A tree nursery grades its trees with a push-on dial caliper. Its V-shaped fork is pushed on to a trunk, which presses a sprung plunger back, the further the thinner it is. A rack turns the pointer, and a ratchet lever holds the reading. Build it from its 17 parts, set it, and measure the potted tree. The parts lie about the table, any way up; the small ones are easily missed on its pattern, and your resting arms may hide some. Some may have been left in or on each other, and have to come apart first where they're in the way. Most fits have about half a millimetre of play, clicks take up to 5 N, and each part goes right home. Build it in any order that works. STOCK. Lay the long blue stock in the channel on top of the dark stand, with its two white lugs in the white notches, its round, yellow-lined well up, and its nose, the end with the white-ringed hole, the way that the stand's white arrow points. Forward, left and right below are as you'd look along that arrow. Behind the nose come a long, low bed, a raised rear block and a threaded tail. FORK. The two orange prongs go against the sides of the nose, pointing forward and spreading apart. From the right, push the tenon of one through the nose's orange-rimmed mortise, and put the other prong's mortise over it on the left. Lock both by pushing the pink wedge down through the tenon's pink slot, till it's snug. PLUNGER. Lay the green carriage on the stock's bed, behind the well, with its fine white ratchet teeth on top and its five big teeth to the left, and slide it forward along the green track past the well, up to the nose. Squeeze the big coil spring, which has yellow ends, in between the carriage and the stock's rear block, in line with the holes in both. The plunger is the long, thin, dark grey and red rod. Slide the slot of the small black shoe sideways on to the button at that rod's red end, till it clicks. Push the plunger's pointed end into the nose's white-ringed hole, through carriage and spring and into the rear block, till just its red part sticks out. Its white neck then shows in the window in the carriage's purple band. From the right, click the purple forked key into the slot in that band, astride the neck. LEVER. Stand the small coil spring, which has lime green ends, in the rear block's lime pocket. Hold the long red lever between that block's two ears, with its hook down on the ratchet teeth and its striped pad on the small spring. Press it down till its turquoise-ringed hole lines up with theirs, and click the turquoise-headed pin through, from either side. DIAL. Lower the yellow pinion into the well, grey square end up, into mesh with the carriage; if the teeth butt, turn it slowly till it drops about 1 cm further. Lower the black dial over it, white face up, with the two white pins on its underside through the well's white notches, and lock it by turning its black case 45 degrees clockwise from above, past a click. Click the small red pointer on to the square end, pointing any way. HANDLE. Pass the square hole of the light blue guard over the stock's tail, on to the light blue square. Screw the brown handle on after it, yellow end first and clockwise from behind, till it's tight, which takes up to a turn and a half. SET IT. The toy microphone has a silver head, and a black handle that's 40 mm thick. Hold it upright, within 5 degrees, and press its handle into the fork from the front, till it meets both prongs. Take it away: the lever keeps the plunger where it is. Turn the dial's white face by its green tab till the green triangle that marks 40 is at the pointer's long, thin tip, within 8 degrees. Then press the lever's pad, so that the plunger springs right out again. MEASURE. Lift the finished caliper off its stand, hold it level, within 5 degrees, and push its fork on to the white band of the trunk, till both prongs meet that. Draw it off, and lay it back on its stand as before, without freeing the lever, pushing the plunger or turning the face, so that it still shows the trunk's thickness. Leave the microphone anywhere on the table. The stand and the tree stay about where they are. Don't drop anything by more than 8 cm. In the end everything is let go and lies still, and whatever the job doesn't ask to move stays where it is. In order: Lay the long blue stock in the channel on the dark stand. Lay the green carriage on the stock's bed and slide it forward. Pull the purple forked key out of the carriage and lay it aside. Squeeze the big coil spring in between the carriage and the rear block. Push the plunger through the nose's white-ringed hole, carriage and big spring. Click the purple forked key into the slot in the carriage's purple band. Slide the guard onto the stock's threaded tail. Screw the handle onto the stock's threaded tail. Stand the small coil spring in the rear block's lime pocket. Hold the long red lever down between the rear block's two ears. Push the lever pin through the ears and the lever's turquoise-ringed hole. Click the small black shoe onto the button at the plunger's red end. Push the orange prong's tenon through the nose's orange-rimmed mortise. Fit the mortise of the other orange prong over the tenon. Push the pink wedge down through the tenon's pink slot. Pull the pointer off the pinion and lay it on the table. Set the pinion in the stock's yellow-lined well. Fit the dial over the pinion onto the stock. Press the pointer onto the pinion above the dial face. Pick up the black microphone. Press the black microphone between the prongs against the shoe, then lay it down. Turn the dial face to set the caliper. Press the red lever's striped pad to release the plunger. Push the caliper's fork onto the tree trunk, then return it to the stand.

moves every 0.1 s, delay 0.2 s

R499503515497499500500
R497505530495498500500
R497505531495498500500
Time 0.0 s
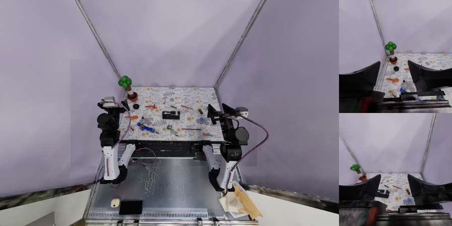C560 R568619333489472595598512515088 L415632350488488599599506513088

R489506531495494499495
R481504524497491499495
R474501520499488498500
R474500522499489498500
